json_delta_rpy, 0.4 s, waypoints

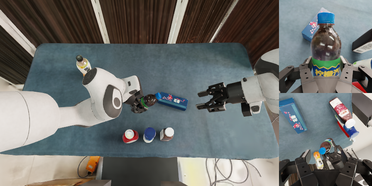R 437 -273 261, 2 75 -66, -86 35 37, 65. L 465 -43 138, 0 -56 -83, -97 -21 14, 54. Camera 213 -26 863, 39 0 -92, 1 -100 0

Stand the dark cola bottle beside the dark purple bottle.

{"right": {"position": {"x": 17.1, "y": -2.6, "z": 20.6}, "rotation": {"roll": -10.4, "pitch": 5.2, "yaw": -4.3}}, "left": {"position": {"x": -1.2, "y": -63.6, "z": 13.8}, "rotation": {"roll": -10.0, "pitch": -4.8, "yaw": -4.5}, "grip": 0.17}}
